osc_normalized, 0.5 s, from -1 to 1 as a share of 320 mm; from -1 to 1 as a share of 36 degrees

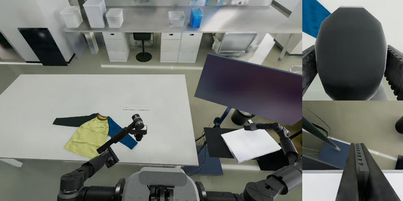R 632 -782 165, 49 15 -86, 29 -96 0, 0. L 496 168 185, 0 0 -100, 1 -100 0, 60. Camera -71 23 1336, 64 4 -77, 4 -100 -1

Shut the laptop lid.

[-0.012, -0.002, 0.002, 0.000, 0.000, 0.000, 0.99, 0.000, 0.000, 0.000, 0.000, 0.000, 0.000, -0.36]
